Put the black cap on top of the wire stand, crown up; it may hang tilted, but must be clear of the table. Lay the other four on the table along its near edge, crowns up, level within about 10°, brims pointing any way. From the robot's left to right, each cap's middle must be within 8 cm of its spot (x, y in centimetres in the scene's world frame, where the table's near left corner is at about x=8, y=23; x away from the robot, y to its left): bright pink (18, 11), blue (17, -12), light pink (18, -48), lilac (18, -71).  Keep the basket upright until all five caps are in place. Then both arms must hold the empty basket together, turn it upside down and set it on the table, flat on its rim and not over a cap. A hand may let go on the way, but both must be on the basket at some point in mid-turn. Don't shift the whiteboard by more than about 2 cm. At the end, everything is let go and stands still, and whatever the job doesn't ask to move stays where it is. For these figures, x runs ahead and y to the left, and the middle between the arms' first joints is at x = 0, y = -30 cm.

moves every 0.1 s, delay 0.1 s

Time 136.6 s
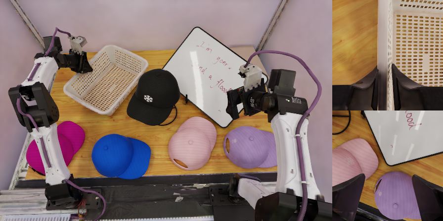C561 R565661340471572563591500542085 L405692414546565561585486449017

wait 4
R496498504500499501500 L500496501
R491496509 L500492500
R482491519502497503500 L500482499
R475488527504497504500 L501474498
R480488525504499504500 L501475497
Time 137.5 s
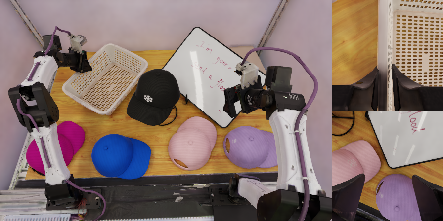C561 R560660343466572561589502546085 L404689415545565561585489449016

R479486529506499504500 L503470494
R479484532506500504500 L505468492499500497486
R474482537507498504500 L505464491499501497487
R481486530506500503500 L506472491498500496488
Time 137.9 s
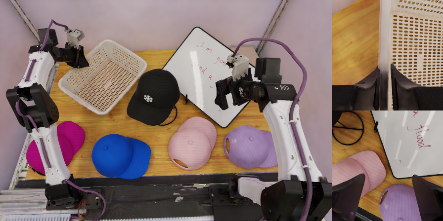C561 R552656351461569561586504550085 L402681415542566562585495448013

R481486530507500504500 L512470489499501495488
R479485531507500504500 L517470488499502494490
R472482537508499505500 L521463488501503494490
R479485531507499504500 L519464490501502493490
